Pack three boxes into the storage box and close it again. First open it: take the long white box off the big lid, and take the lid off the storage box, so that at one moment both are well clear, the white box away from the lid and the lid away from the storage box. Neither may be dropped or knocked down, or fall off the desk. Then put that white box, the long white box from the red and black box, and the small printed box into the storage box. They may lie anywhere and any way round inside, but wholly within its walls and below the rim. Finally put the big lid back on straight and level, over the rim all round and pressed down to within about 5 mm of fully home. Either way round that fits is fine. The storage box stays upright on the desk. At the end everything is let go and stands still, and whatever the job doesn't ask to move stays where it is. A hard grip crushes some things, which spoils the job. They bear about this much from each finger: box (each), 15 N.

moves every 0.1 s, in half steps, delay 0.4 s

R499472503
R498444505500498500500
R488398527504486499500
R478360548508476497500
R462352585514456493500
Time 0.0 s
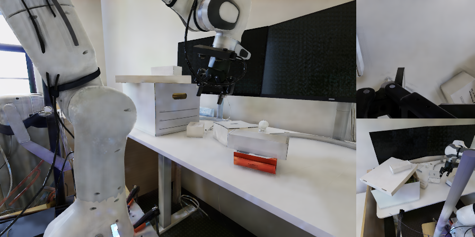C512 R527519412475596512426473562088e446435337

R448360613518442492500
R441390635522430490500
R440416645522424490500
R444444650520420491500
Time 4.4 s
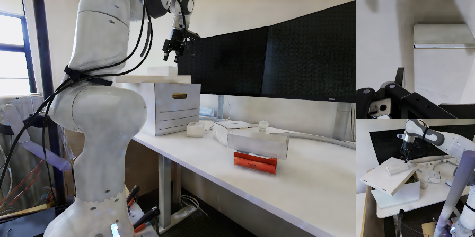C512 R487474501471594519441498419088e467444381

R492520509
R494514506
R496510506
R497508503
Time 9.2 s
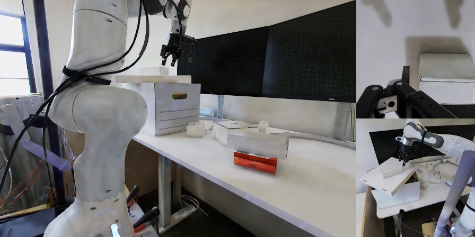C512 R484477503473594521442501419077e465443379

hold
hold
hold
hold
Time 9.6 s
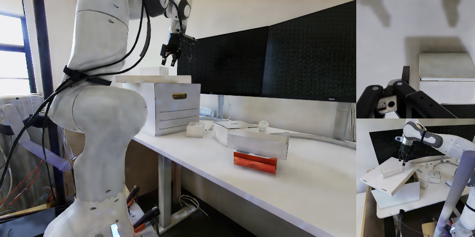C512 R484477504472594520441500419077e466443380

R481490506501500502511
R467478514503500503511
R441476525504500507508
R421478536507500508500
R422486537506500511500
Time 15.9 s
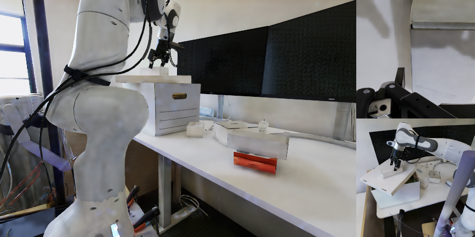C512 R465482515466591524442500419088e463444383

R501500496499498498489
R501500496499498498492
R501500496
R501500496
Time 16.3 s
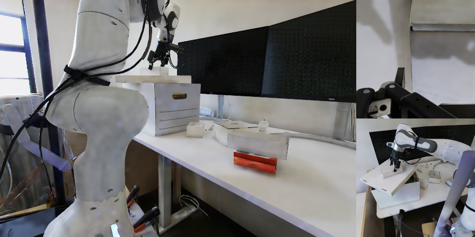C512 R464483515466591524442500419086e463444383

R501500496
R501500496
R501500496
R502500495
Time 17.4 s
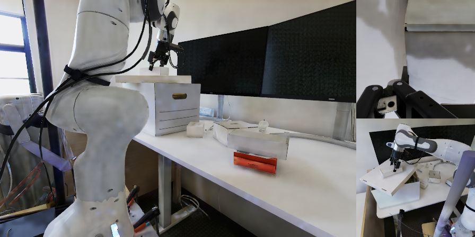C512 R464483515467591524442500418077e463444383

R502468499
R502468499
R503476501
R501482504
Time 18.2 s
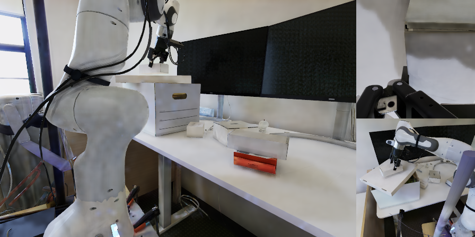C512 R464478514467592524443501418077e463444383

R502494506
R503496508
R502500506
R501500504
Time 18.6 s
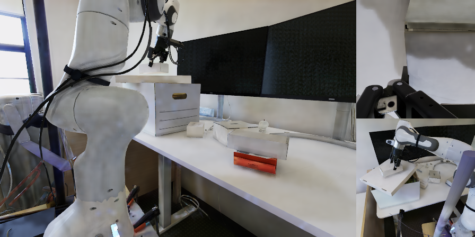C512 R464478513467592524443501418077e463444383

hold
hold
hold
hold
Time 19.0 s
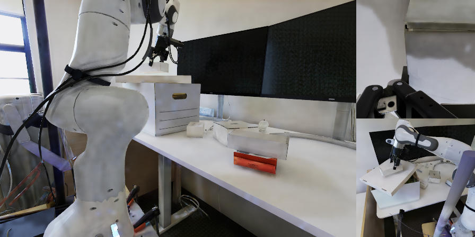C512 R464477514467591523442500419077e463445384

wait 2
R508478480
R517456463
R539448417
R557450377
R569468343
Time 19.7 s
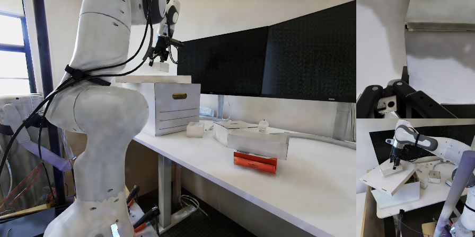C512 R464477514467591523442499419077e464445384

R572488323
R571508313
R566520310
R565528313505498502500
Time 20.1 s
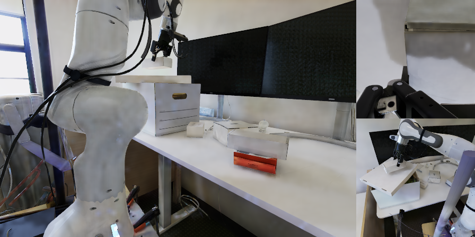C512 R471470505468592523441499419077e464443379

R564532317506498504500
R565540321506496504500
R565544325508496504500
R563568339508496504500
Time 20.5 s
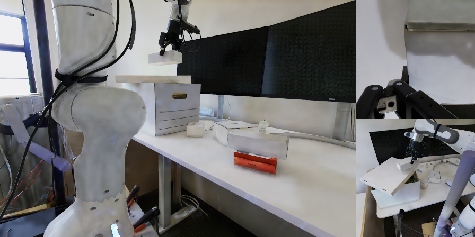C512 R487468478469593521441499419077e459436360

R559590351508496504500
R548624374507496502500
R539650393506496500500
R528672421508496497500
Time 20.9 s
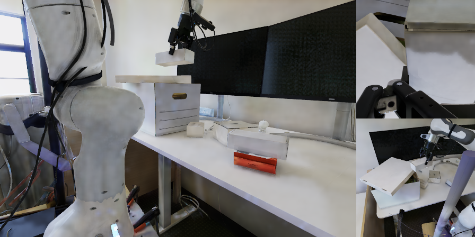C512 R499473454468592522441498420077e453435345

R519684438507496496500
R509688452507498496500
R505690460506498494500
R503688465508498493500
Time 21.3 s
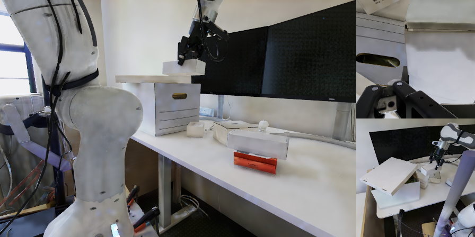C512 R508490437465591521441496419077e449435337

R502686470508498493500
R500684477509498495500
R501684485508498497500
R499660492508498499500
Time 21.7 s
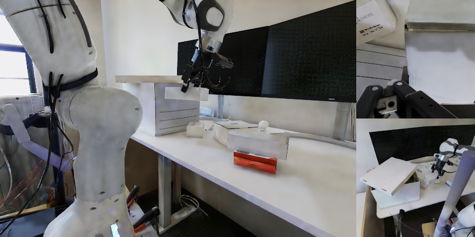C512 R510518431465591520441496419077e449435336

R499638498508498499500
R499600503508498497500
R500570506508500497500
R500540506508500497500
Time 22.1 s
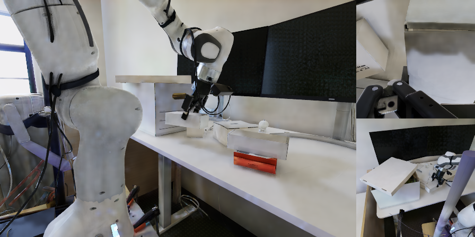C512 R510544428466592520442497419077e452435339

R499518504508500497500
R499508504509500497500
R499504504509500497500
R499504503509500497500
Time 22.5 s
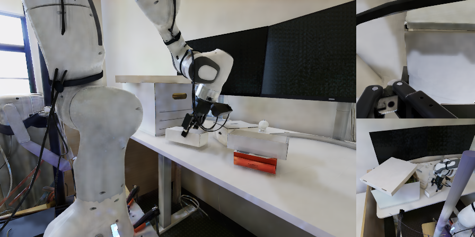C512 R510557428465592520442496419077e457435345

R497504503507500496500
R496504499505500496500
R495502498
R495498498
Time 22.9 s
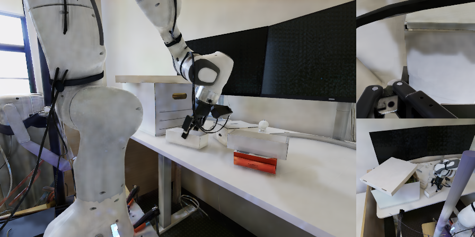C512 R511558428465591521442496419077e457435346

R495496498
R495496498
R497496499
hold
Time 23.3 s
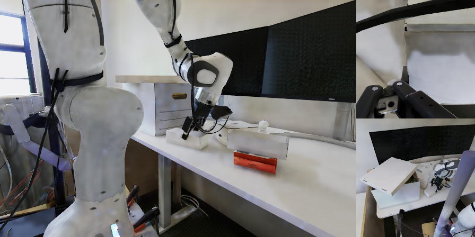C512 R511559428467592523442499419077e457435346

hold
hold
hold
hold
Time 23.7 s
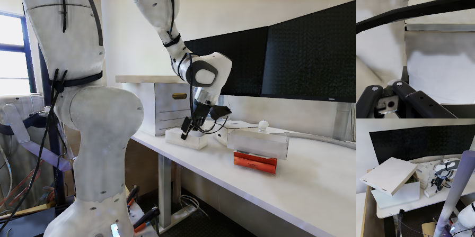C512 R510559428467591523442500418077e457435345

R503500501500500500511
R503498501500500500511
R511468496501500502508
R518438492
R522402509489508518500
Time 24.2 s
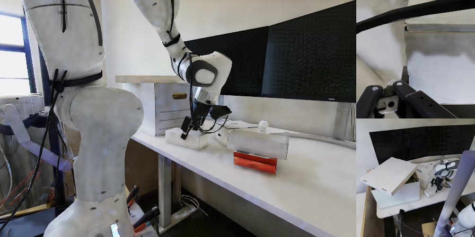C512 R510558428467591523442500418080e456435344

R521376524478514533500
R526386544467520545500
R534410556461522552500
R539444565456522557500
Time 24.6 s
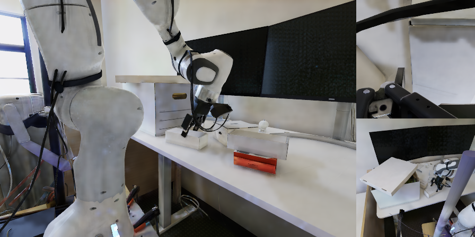C512 R511553429466591525441500419088e456435344

R542466574456524562500
R542476581456524564500
R543478582456524564500
R541466581456524564500
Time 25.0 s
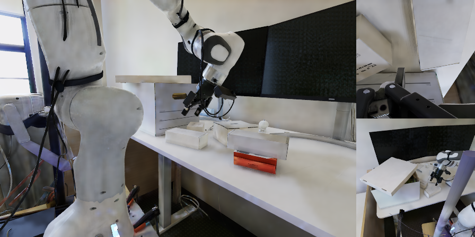C512 R511534435448584519435477427088e461436349

R538454580456524564500
R537436576456522564500
R538422574458522563500
R541416570458520561500
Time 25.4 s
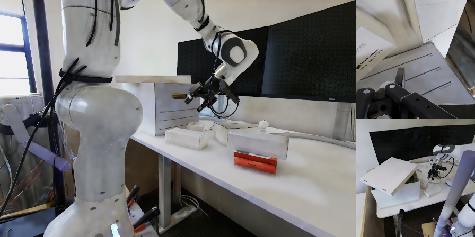C512 R514527446427567514439445443088e475441366

R544418567458520561500
R544426567458518561500
R546434565458518561500
R539442565459518560500
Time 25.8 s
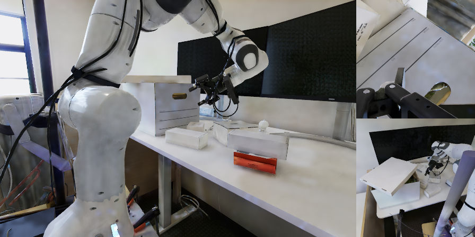C512 R516517456413547516451423460088e487449377

R535446564461516560500
R513460555467512552500
R495470546473508543500
R489486525480502528500
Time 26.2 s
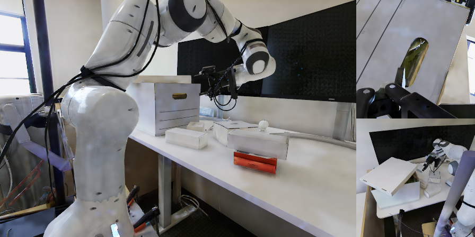C512 R521501468405520524476404483088e497459383

R493498511487498517500
R498506501491498511500
R503510497492498509500
R503510497492498509500
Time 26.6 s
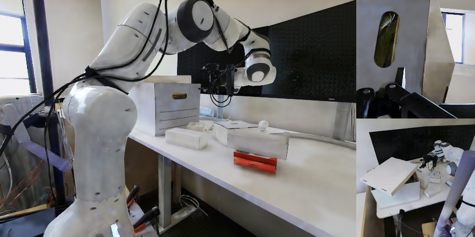C512 R521494477405503530496400496088e501463385

R503510497492498509500
R503510497494498508500
R503508497498498507500
R502504495
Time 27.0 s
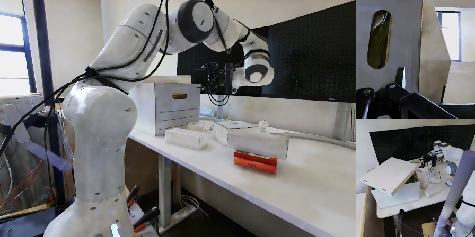C512 R520494477404502529497400498088e501463385

hold
hold
R500496500
hold
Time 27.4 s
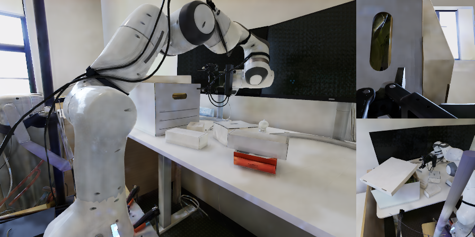C512 R521495477404499529501400500088e502464385

hold
hold
hold
hold
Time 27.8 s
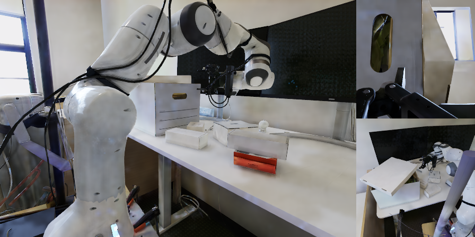C512 R521495477404498529502400500088e502465385

hold
hold
hold
R482502504
R465502510
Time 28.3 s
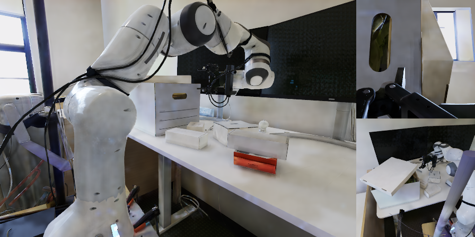C512 R521495477404499529501400500088e502465385

R448504514
R434504518
R432504517
R436504516499506496500
R452506508501508496460
R469506502501508496460
R482510498501508496460
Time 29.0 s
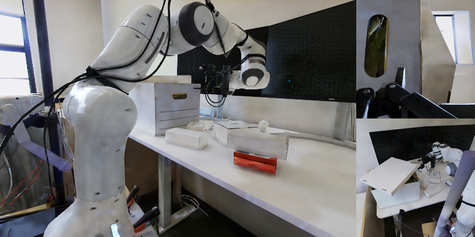C512 R515494479403497526503400500088e500463386

R489512498502508495460
R490512497502506495460
R490512497502506495465
R490510497501504496475
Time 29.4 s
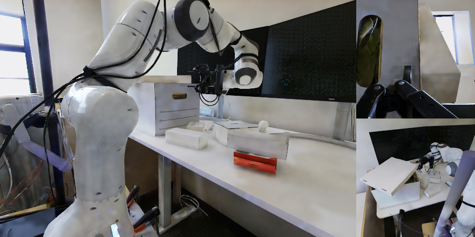C512 R510493481403497526503400501065e497461386

R490508497501504496481
R494508500499502498481
R494508502499500498481
R497506503
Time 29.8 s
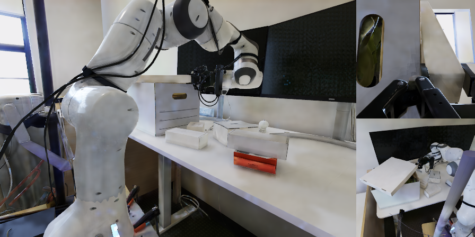C512 R510494480404498528502400500040e496459385

R499506503
R501504502
R503502501
R504502501
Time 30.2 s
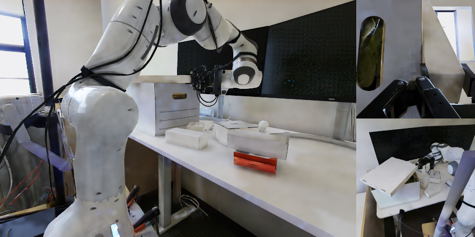C512 R509495480404499529501400500040e495458384

R504502501
R504502501
R504502501
R504502501
R504502501
R504502501
R504502501
R504502501
R504500501
R504500501
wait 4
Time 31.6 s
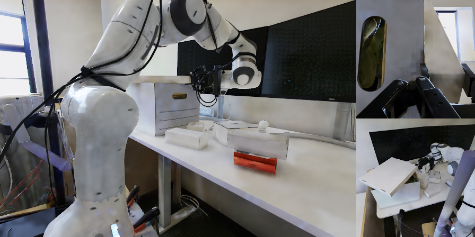C512 R508495480404499529501400500040e495458384

hold
hold
R505478473498508501490
R510456448496516501490
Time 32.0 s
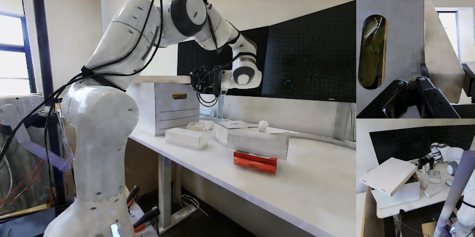C512 R509495481404500529500400500040e495458384

R517432397494532502490
R517410352491546503490
R512398320491556505490
R503396306491564505490
R492404304492566507490
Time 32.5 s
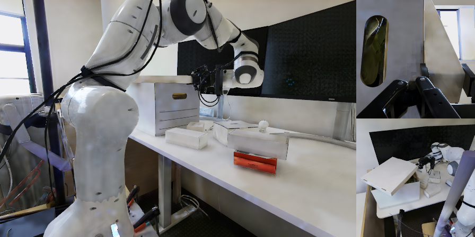C512 R511494478405501531499400501040e494456382

R483414309492568507490
R479424317492566509490
R481430321492566509490
R484434326494564508490
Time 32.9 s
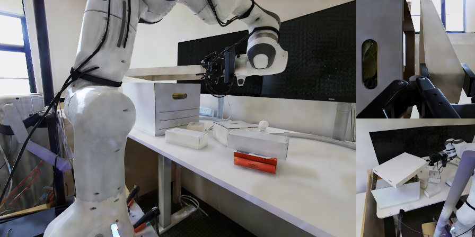C512 R522483454415504552498400506040e483444365

R490438328494564506490
R493438331494562506490
R498440334494562506490
R503440336496562506490
